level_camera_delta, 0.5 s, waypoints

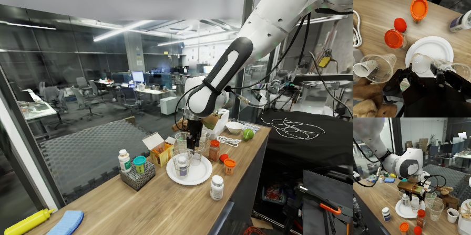R 72 397 576, 0 100 -1, -45 -1 -89, 58. Camera 488, -2 37 93, 100 4 0

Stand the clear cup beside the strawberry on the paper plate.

R501495500500501500491
